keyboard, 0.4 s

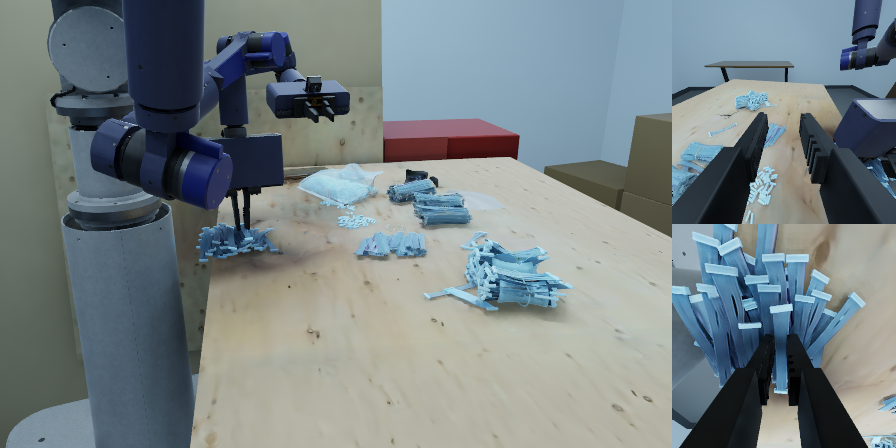R -163 328 941, 3 99 -10, 94 0 34, 8. L -25 165 1064, 30 18 -94, -95 1 -31, 23. Camera 365, 0 33 94, 100 0 0

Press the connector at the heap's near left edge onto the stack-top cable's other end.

R> f2 s1 z15
